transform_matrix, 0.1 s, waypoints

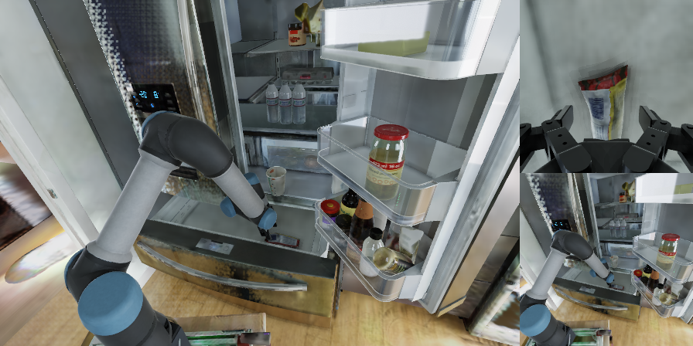R 593 -158 120, -1 -28 -96, 100 0 -1, 76. Camera -167 -458 968, 77 33 -54, 34 -94 -9
matrix: -0.005 1.000 -0.005 0.593 0.961 0.003 -0.277 -0.158 -0.277 -0.006 -0.961 0.120; gripper: 0.076

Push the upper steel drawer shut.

matrix: 0.074 0.997 -0.012 0.559 0.970 -0.075 -0.231 -0.161 -0.231 0.006 -0.973 0.231; gripper: 0.085
